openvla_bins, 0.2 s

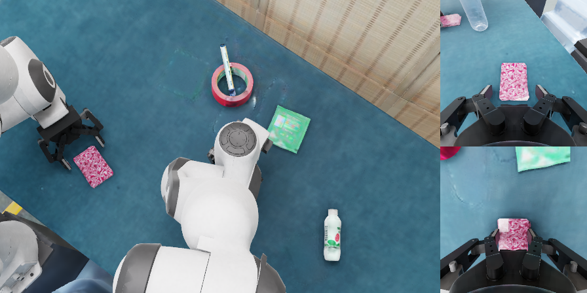R 33 66 1379, 0 24 97, 83 54 -14, 54. L -322 20 1392, 38 69 61, -80 57 -15, 85. Camera 1374, 0 -25 -97

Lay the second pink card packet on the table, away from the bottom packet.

128 128 128 128 128 128 41 128 128 128 128 128 128 255
